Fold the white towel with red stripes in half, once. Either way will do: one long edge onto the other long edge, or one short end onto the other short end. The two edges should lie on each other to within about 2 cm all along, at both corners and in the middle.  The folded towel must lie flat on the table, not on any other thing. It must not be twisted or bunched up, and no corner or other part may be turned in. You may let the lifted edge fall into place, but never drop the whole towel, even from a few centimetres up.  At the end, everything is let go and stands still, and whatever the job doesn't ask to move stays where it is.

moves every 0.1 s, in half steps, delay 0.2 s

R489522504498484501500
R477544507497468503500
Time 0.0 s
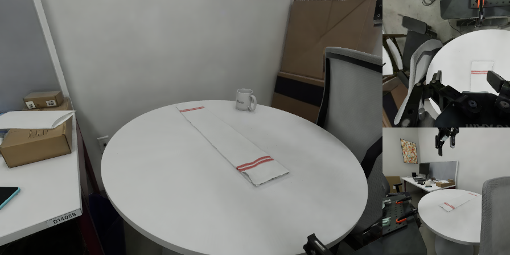C528 R594502355522597505408522467088e591410236

R466564511495454504492
R462576512493448504492
R462578512493446504491
R464578513494444506500
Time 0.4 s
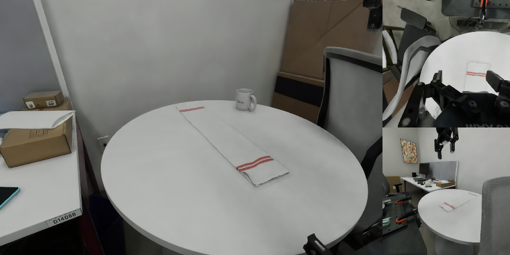C528 R590509356520598506415520451080e591409239

R465576515494444506494
R465576515494444506500
R462574514494444506492
R462576514494444506500
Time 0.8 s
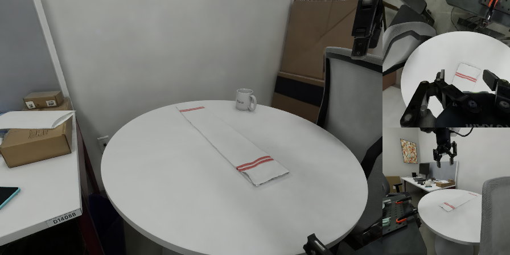C528 R585519357517598506428516432075e592408244

R461576515494444506493
R461576515494444506500
R458576513494444508493
R458576513494446508500
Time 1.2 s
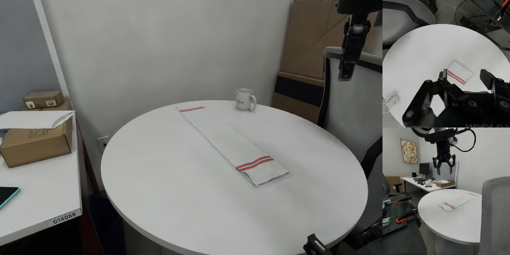C528 R580529359513599507450513415067e592407253

R461576515494446508493
R461576515494446506500
R461576517494444506493
R461576517494444506500
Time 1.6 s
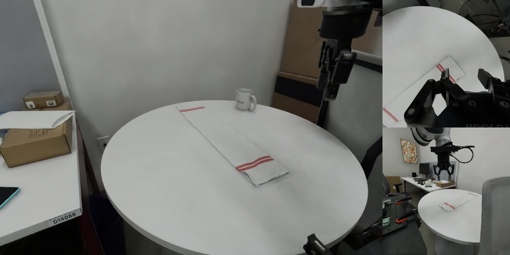C528 R573541360508600506477508403057e588407264

R462576520494444506494
R464576524494446506500
R474554525497462503500
R477550526499464503500
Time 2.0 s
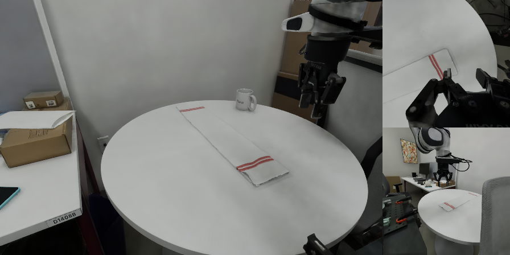C528 R568551360504600504501504400052e584408273

R478544524499466503500
R478542522499466503500
R481530519499474503500
R483528518499478503492
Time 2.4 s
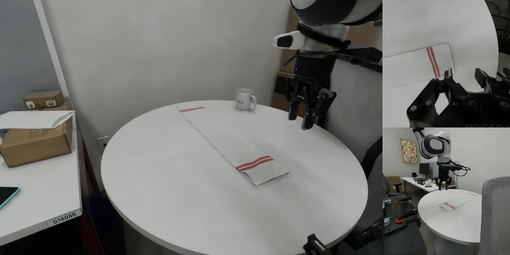C528 R565560362502600501521501402050e578411282

R483524518499480504492
R484522516501482504495
R486520515501484504500
R490520514501484502500
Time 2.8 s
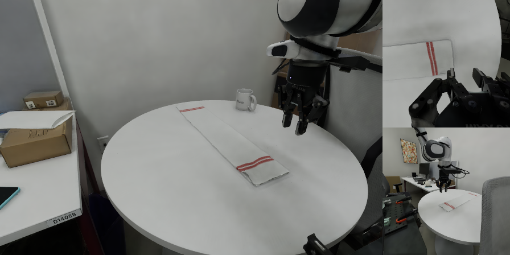C528 R563563362501600500530499405042e575413286

R490518516501484502500
R491518518501486502500
R493514517501488504500
R496510514501492504500
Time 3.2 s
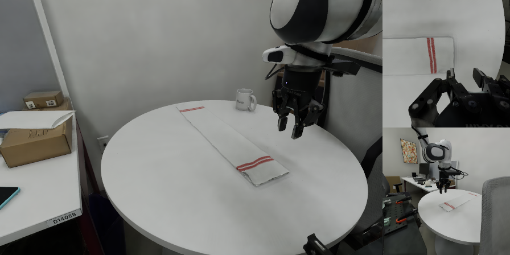C528 R561566363501600499537499407043e573414289

R500504513
R500502513
R499500511
R499500511
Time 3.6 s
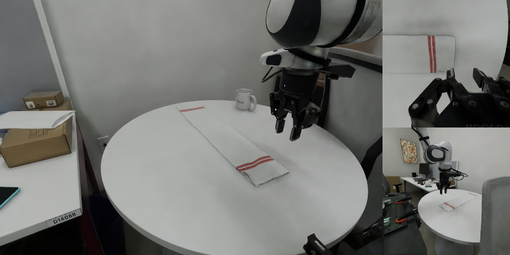C528 R560567363501600498540498408043e573415291

R501500508
R500500506
hold
hold
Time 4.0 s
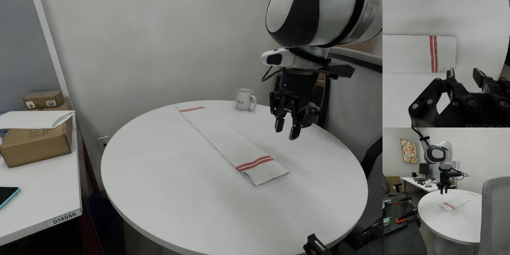C528 R560567364500600499541500409043e573415291

hold
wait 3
R499530503
R497560505
R497578505
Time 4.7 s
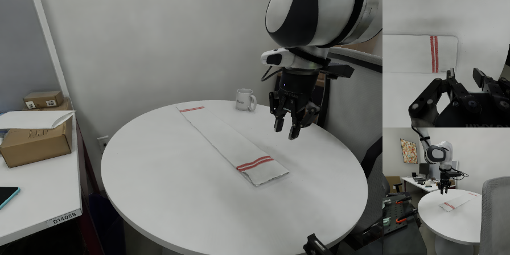C528 R560568365499600500541500409043e572416292

R498594507
R499602511
R498596513
R498596513
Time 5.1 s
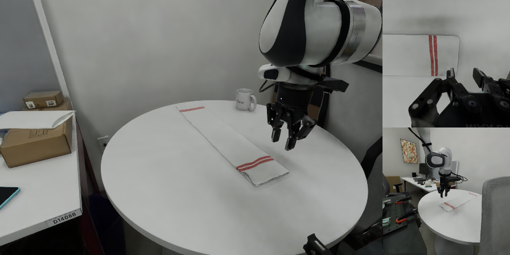C528 R559577365499600500541500409043e570420299

R498588513
R497580511
R497560511
R497550509
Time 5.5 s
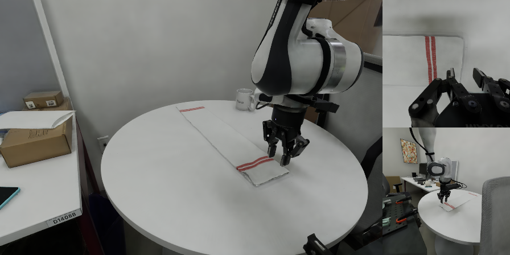C528 R559591365500600499541500409043e567429310

R498540507
R497534505
R499530504
R499526504
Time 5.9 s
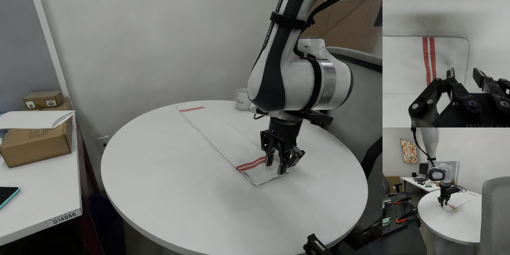C528 R559599366500600499541499409043e566435316

R499524504
R499522503
R499522503
R499518503
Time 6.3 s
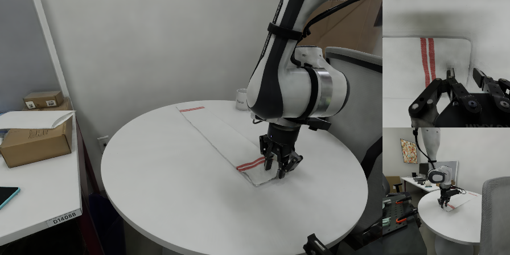C528 R559603366500600499540500409043e566438319

R499512503
R501506502
R500506500
R500506500
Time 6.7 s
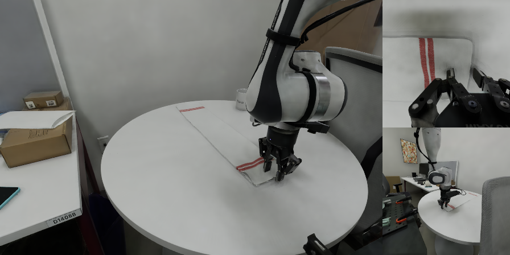C528 R559604366499600499541500409043e566440320

R500506500
R500506500
R500504500
R500504500
R500504500
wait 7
R500502500500502500460
R500502500500502500460
R501504496499502498461
R505506488497502499471
